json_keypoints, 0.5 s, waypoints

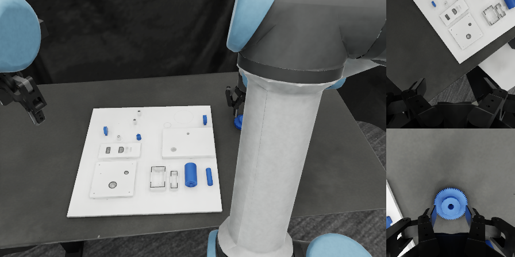R 528 -259 48, 0 0 -100, -36 -93 0, 46. L 331 250 321, 2 0 -100, -66 -75 -1, 85. Camera -130 2 726, 67 -10 -74, -15 -99 0
{"right": {"points": [527.8, -258.8, 167.8, 539.4, -228.0, 47.8, 515.9, -289.3, 47.8]}, "left": {"points": [328.6, 249.7, 440.9, 296.1, 210.4, 320.2, 365.4, 289.2, 321.5]}}

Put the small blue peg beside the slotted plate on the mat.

{"right": {"points": [528.6, -259.0, 170.5, 540.6, -228.3, 50.5, 517.1, -289.7, 50.5]}, "left": {"points": [442.2, 159.9, 340.4, 415.7, 115.5, 220.1, 470.6, 205.0, 220.8]}}
